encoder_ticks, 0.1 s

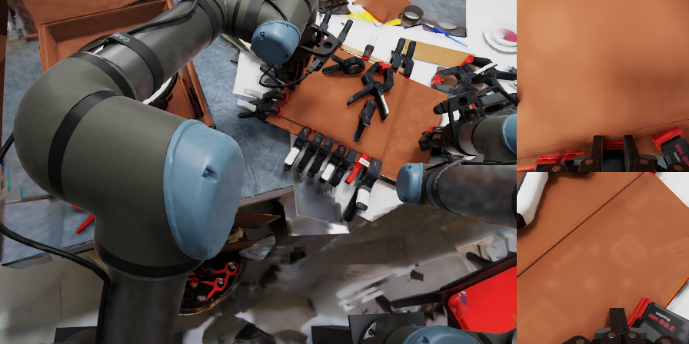R joints -97 -106 -138 4 95 -27, 493 -483 42, 52 1 -85, 30 -94 18, 0. L joints -114 -133 -67 -67 86 105, 641 -147 77, -1 -8 -100, -77 64 -4, 21. Camera 82 -17 768, 41 -3 -91, -4 -100 2
941,837,480,2095,3125,1740,0,753,531,1283,1288,3031,3245,21

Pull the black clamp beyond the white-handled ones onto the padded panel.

940,831,482,2093,3122,1740,0,757,535,1280,1291,3033,3249,0
